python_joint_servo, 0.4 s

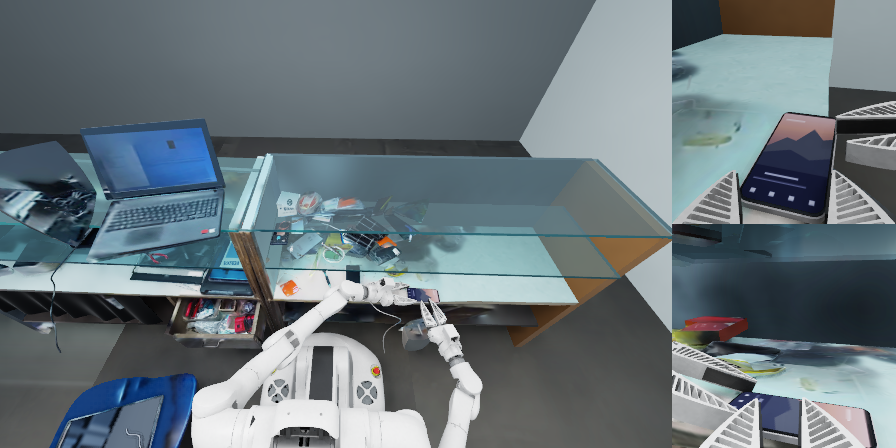R joints -96 -16 37 -97 23 5 47, 501 -452 433, 97 24 -7, 24 -97 4, 28. L joints 27 -12 49 -49 -12 17 -35, 555 -392 418, 20 -90 -40, -98 -22 0, 68. Camera -73 -58 1569, 68 1 -74, 1 -100 0
right.servo_j([-1.684, -0.271, 0.638, -1.692, 0.406, 0.092, 0.812])
right.gripper.move(0.028)
left.servo_j([0.465, -0.214, 0.860, -0.856, -0.203, 0.301, -0.606])
left.gripper.move(0.068)

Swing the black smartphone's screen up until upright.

right.servo_j([-1.665, -0.270, 0.622, -1.649, 0.391, 0.122, 0.816])
right.gripper.move(0.030)
left.gripper.move(0.065)
